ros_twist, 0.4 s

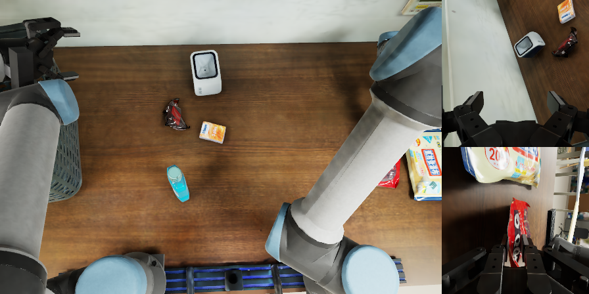R 362 -454 56, -84 3 -54, -54 1 84, 17. L 465 341 337, 55 -58 -60, -56 27 -78, 85. Camera 19 57 894, 37 -4 -93, -4 -100 2

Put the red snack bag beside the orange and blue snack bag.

right_twist: {linear: {x: 0.001, y: 0.000, z: -0.013}, angular: {x: 0.00, y: 0.00, z: 0.00}}
right_gripper: {position: 0.064}
left_twist: {linear: {x: 0.000, y: 0.000, z: 0.000}, angular: {x: 0.00, y: 0.00, z: 0.00}}
left_gripper: {position: 0.085}
